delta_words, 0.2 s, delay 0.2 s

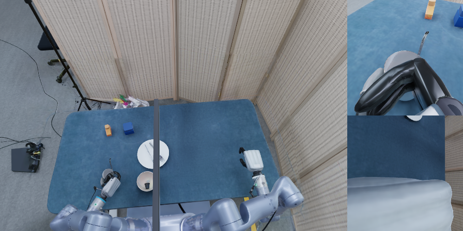R 349 1068 448, -49 75 43, -13 -56 82, 26, tips -13 100 107, -31 124 131, -29 79 78, -42 81 65, -57 77 56. L -388 1225 394, -42 58 70, 86 -1 52, 64, tips 14 81 126, 30 136 145, 31 72 91, 42 74 73, 59 72 66. Camera 1301, -1 83 55, 100 1 0

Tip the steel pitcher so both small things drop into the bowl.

R right 0 tipaway 0 open 4i500500500 L left 6 down 7 away 1 tipleft 1 close 46t500500500i500500500
